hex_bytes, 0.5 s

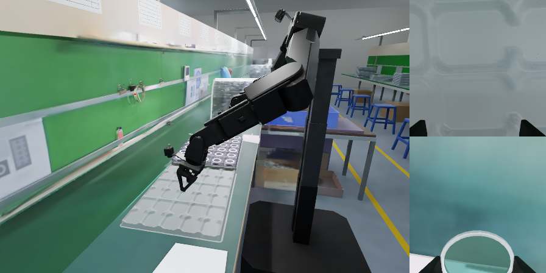R 184 410 1450, 0 100 0, 2 0 100, 45. L -62 407 736, -29 95 5, 26 2 97, 60. Camera 472, 0 31 95, 100 0 0

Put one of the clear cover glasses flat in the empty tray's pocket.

73355B8178137F078194476AA4F7927C57768C9637
